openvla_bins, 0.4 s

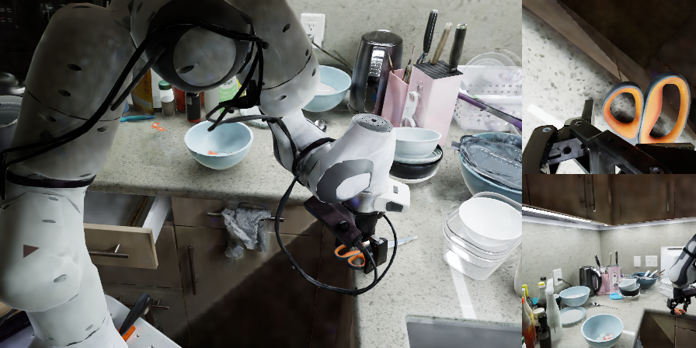R 199 183 1029, 0 80 60, -54 -50 67, 85. Camera 766, 0 -80 -60

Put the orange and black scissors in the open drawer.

128 128 128 128 128 128 134
